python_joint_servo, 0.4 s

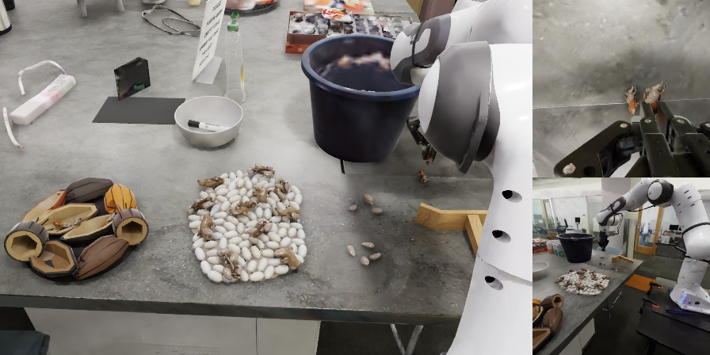R joints -12 32 -2 -90 3 126 -11, 691 -162 95, 5 1 -100, 9 100 2, 12. Camera -124 199 717, 76 -1 -65, 0 -100 1
arm.servo_j([-0.213, 0.559, -0.030, -1.571, 0.050, 2.192, -0.192])
arm.gripper.move(0.012)

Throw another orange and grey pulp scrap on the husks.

arm.servo_j([-0.040, 0.289, 0.019, -1.947, -0.009, 2.288, 0.045])
arm.gripper.move(0.000)
